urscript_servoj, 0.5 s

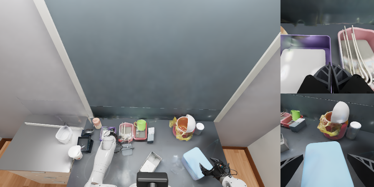R joints 5 49 -30 -121 50 8 34, 265 -411 229, 76 31 -57, 39 -92 1, 89. L joints 83 -63 -79 -92 -43 52 20, 521 287 78, 64 1 -77, 3 -100 1, 2. Camera -61 47 1329, 65 2 -76, 3 -100 1
servoj([0.0910, 0.8628, -0.5294, -2.1143, 0.8730, 0.1476, 0.5863]) # right
rq_move(2) # right
servoj([1.4411, -1.1032, -1.3834, -1.6064, -0.7584, 0.9114, 0.3450]) # left
rq_move(248) # left

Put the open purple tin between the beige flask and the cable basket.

servoj([1.3154, -1.0632, -1.2807, -1.4827, -0.8111, 0.8607, 0.3478]) # left
rq_move(255) # left
